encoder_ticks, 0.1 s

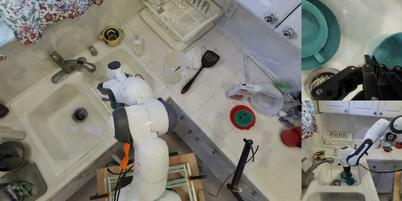R joints -13 46 22 -107 -16 140 -40, 559 112 -89, -21 10 -97, -85 48 23, 5. Camera 198 -41 1003, 28 -5 -96, -15 -99 0
1897,2577,2303,832,1865,3636,1596,5

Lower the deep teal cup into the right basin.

1920,2609,2284,866,1844,3671,1612,0
